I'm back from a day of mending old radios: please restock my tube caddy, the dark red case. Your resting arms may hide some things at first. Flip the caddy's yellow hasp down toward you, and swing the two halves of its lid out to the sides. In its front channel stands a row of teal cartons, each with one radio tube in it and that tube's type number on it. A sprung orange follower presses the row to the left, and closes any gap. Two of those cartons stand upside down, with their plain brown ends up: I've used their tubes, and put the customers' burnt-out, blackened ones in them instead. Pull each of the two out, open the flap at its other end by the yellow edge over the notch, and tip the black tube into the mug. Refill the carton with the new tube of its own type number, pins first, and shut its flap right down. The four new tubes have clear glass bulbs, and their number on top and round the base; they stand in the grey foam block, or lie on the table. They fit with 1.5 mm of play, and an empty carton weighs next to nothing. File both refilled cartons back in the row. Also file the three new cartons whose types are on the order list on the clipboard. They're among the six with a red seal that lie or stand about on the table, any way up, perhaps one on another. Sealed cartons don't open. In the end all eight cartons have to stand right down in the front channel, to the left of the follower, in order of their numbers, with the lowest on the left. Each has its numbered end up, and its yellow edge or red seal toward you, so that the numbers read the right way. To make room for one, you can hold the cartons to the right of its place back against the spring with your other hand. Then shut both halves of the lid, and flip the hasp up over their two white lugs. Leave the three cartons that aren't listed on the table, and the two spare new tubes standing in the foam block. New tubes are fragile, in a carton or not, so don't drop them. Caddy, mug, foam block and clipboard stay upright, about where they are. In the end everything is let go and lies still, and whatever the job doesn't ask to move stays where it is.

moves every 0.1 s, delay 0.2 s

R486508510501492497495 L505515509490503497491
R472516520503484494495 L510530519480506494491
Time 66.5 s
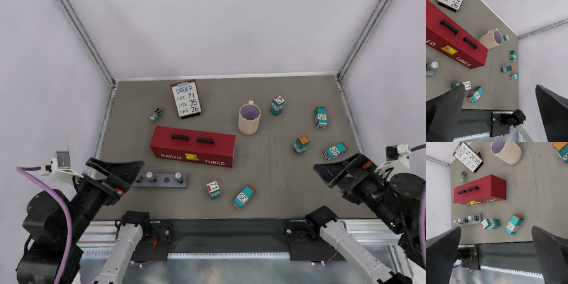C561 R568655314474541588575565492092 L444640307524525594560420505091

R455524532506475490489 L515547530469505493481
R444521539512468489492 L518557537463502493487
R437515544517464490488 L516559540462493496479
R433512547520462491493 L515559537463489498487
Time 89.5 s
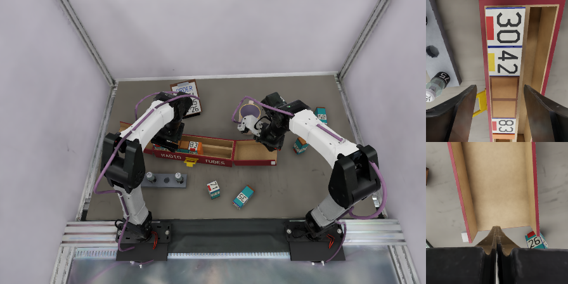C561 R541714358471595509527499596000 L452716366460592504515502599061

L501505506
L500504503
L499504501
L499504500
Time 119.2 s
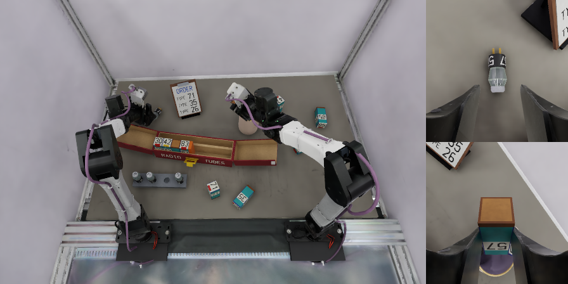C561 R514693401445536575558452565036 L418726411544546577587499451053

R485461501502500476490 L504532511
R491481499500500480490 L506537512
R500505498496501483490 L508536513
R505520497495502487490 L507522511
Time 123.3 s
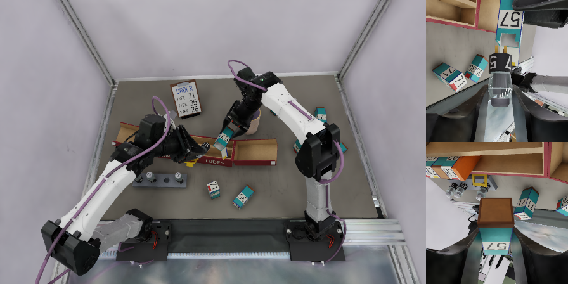C561 R502697362455589493581537455036 L484681338567560543563423510030

R505506484481509498490 L493507491491497503490
R506506486485506498490 L493505494495498503490
R506506487487505498490 L494503496498499502490
R506506487487504499490 L495502497
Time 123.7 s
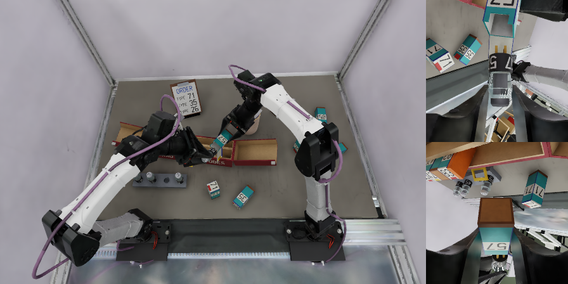C561 R501697359454588485575530441036 L487680333567567534563426521030

R506505489489503499490 L496500498
R504501493493502500490 L497499499
R502500497497501500490 L497499499
R500500498 L498498500
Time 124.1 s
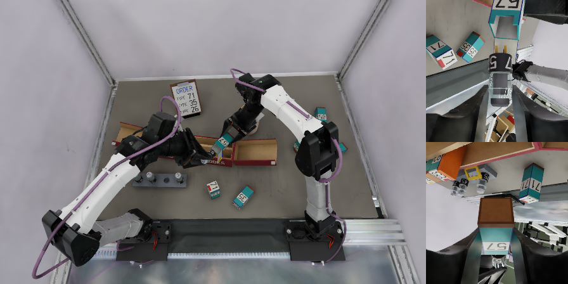C561 R502698357455587479573523436036 L486681332565568532565427523030

L499498500
hold
hold
hold
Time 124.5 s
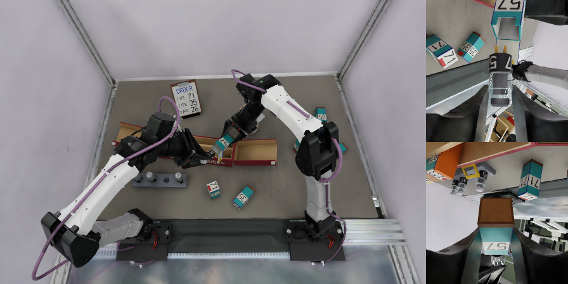C561 R503698356454586477573521435036 L486680332565568533564427523030

hold
R497498497
R494497494
R492495491500500500490
R491493490
R491491491
R493491494
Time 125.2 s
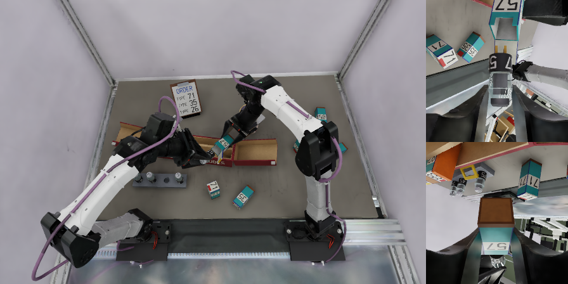C561 R502699355455586476572519434036 L486680332565568533564427523030

R496490497503500502490
R497490499504500502490
R494488495504500502490
R491485492504500502490
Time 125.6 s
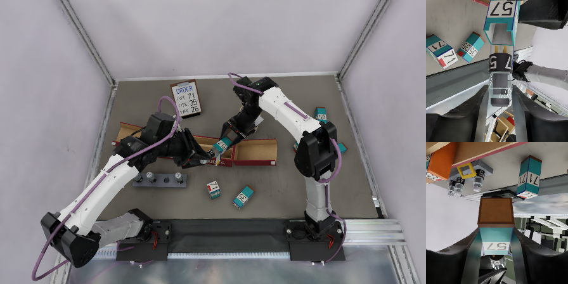C561 R501700353456586474572517433036 L486680332565568533564427523030

R493483491504499502490
R496483492504499502490
R499486496503500502490
R500489498503500501490
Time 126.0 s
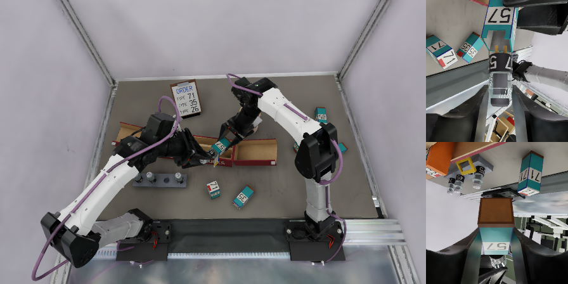C561 R499698352455586475572518433036 L486680332565568533564427523030

R498489496
R497489495
R496488493
R495488492503499501490
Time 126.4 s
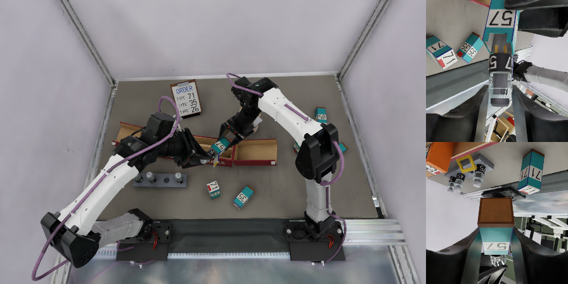C561 R499697351455586475572518433036 L486680332565568534564427523030

R497488494503500502490
R498489495503500501490
R499490497503500501490
R499491498503500501490
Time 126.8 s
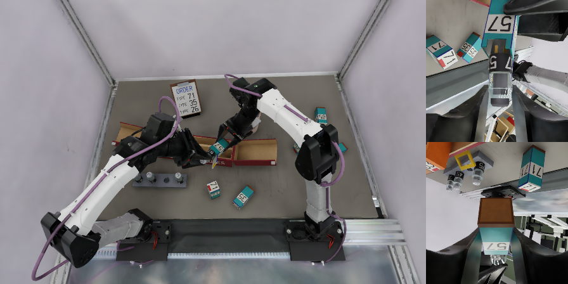C561 R498696350455586475572518433036 L486680332565568533564427523030

R499492498503499501490
R499492498503499501490
R499492498503499501490
R499493499
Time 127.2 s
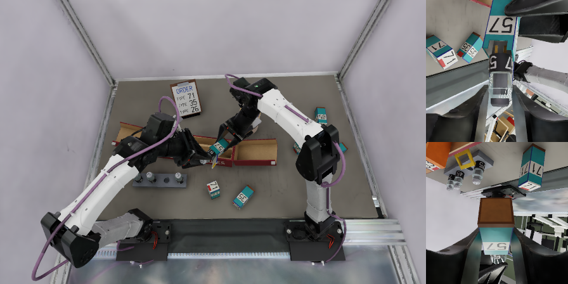C561 R498696349455586475572518433036 L486681332565568533564427523030

R500496501
R500498502
R500499502
R500499502
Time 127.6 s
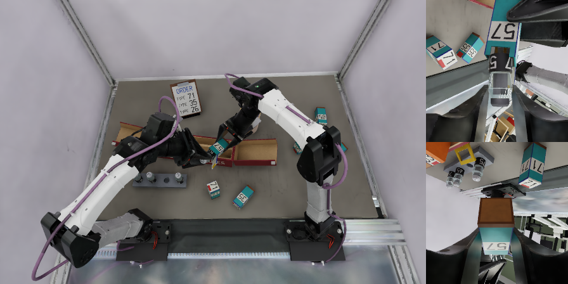C561 R498694349454586476572520434036 L486680333566568534564427523030

R500499502
R500499502
R500499502
hold
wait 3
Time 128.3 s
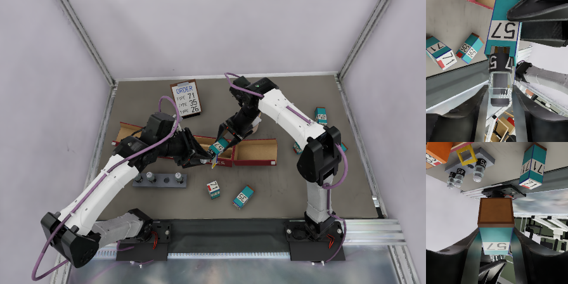C561 R498694349455586477572521434036 L486680333566567534564426522030

R497500499
R494499499
R491498497
R489497496499499501490
R489497493497499503490
R489497492495498504490
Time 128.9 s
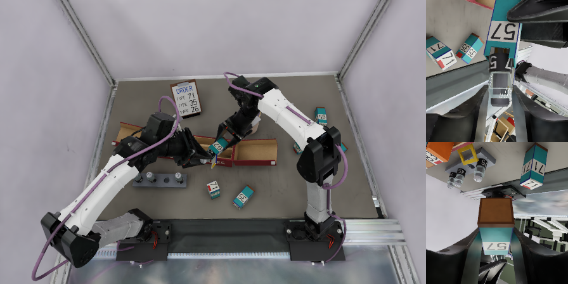C561 R497693349455587478573522435036 L486680333566567534564426522030

R488497490494498505490
R487495488493497507490
R488496489493497506490
R490496491493498506490
